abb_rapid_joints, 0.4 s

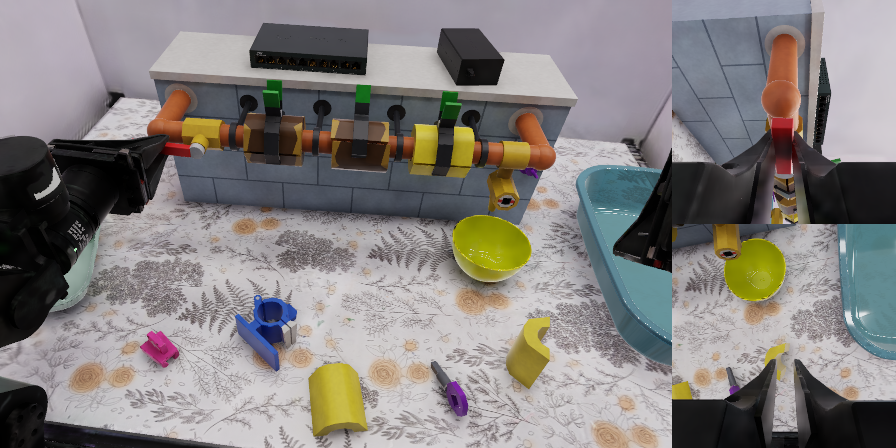R joints 21 40 51 -50 14 22, 210 -254 226, 80 4 -60, -6 -99 -13, 16. L joints -7 53 9 42 -9 -87, 324 261 198, 100 5 -4, 4 -6 100, 14. Camera -113 2 519, 72 5 -69, 11 -99 4
T_ROB_R: MoveAbsJ [21.0,39.7,50.9,-49.8,14.2,21.5], vmax, fine, tool0;
T_ROB_R: g_MoveTo 15.6;
T_ROB_L: MoveAbsJ [-6.6,52.8,9.3,41.6,-9.1,-86.6], vmax, fine, tool0;
T_ROB_L: g_MoveTo 13.9;

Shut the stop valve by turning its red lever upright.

T_ROB_R: g_MoveTo 16.6;
T_ROB_L: MoveAbsJ [-14.5,46.7,18.9,26.0,-17.0,-49.8], vmax, fine, tool0;
T_ROB_L: g_MoveTo 0.0;
